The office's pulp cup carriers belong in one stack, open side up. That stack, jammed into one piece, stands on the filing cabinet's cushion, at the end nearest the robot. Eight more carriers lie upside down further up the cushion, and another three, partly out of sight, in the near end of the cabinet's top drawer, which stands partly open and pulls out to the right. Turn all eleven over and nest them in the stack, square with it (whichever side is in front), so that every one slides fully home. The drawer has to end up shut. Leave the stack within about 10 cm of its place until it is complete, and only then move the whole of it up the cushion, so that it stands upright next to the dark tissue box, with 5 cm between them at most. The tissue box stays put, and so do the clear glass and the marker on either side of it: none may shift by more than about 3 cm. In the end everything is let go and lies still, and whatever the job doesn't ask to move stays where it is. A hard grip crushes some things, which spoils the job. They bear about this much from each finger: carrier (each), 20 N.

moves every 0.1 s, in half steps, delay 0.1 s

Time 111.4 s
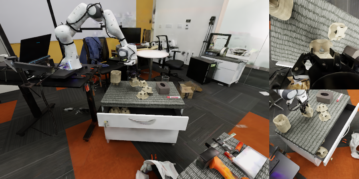C528 R498619532505600507596493526072e416471548

R449420535554508504500
R446426536554510504500
R444430532554510504500
R462450517537508501500
R480470502519504500500
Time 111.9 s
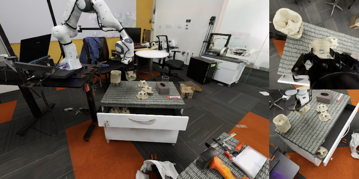C528 R488606540502592540598491517072e408461534

R493488496508502498500
hold
R506500494
R507500488
R506500485
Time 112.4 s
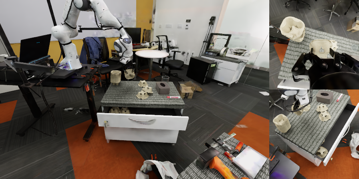C528 R486604541502590543598490516072e406459532

R505502487
R507502492
R506502497
R506502501
R506502501
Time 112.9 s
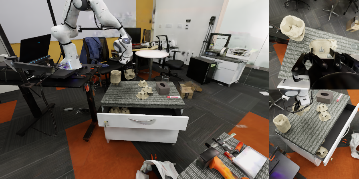C528 R486604540503590544598489516072e406459530

R506502501
R505502499
R504502498
R503504499
hold
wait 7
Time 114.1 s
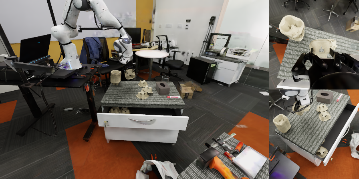C528 R487604540503590543598489516072e406459530

hold
hold
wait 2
R481482512514504504500
R462466524531508507500
R441452537546510509500
